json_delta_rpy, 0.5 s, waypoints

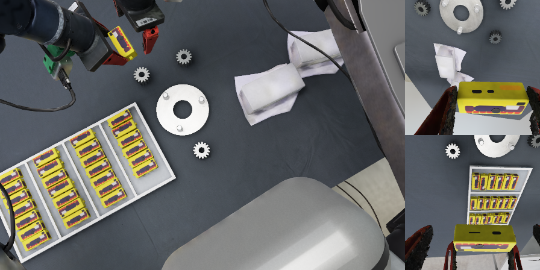R 532 -47 327, -9 28 -96, -100 1 10, 85. L 528 -11 315, -8 -43 -90, 100 -1 -8, 60. Camera 217 8 919, 15 -10 -98, -55 -84 0

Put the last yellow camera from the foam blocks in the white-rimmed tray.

{"right": {"position": {"x": 0.9, "y": -1.1, "z": 2.0}, "rotation": {"roll": 0.1, "pitch": -0.1, "yaw": -0.2}, "grip": 1.00}, "left": {"position": {"x": 3.1, "y": 5.5, "z": 8.1}, "rotation": {"roll": -0.2, "pitch": -0.4, "yaw": 0.6}, "grip": 0.54}}
